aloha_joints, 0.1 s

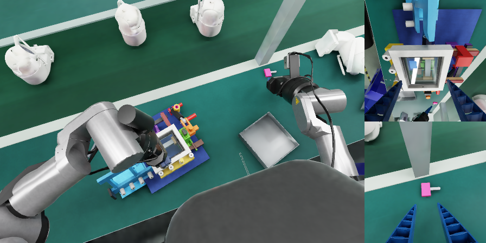R joints -9 -29 -14 -83 153 -45 89, 466 -459 49, 68 -14 -72, -20 -98 0, 37. L joints -56 41 -47 -116 66 89 -88, 328 25 180, 6 -25 -97, 97 23 0, 82. Camera 144 23 878, 31 -11 -94, -33 -95 0
[-0.980, 0.712, -0.824, -2.025, 1.146, 1.556, -1.533, 0.81, -0.165, -0.515, -0.247, -1.446, 2.672, -0.790, 1.557, 0.37]

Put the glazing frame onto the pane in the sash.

[-0.929, 0.733, -0.680, -1.890, 1.127, 1.553, -1.453, 0.81, -0.165, -0.515, -0.247, -1.446, 2.672, -0.790, 1.557, 0.37]
